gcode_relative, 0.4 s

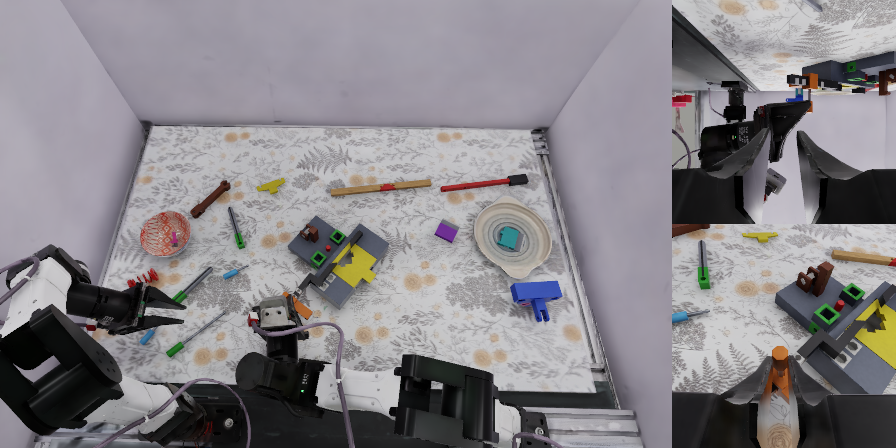R 230 122 107, 98 11 -14, 13 -98 14, 11. L 187 332 131, 1 -64 -77, 100 2 0, 23. Camera -5 10 909, 46 2 -89, 2 -100 0

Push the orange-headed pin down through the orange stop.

T1 G91 G1 X-0.5 Y0.0 Z-0.7 A0.0 B0.0 C0.0 S0.0
T2 G91 G1 X0.0 Y0.0 Z0.0 A0.0 B0.0 C0.0 S22.8
